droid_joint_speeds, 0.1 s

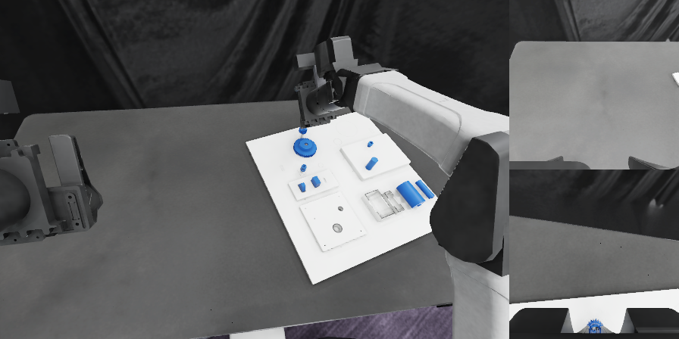R joints 7 136 116 -32 0 0, 572 -185 63, 61 7 -79, 11 -99 0, 12. L joints 0 71 71 -43 1 1, 330 246 232, 73 -1 -68, -3 -100 -1, 74. Camera 157 40 536, 53 -13 -84, -17 -98 4

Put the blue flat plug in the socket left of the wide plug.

[-0.01, 0.00, 0.00, -0.01, 0.00, 0.00, 1.00, 0.00, 0.00, 0.00, 0.00, 0.00, 0.00, 0.00]
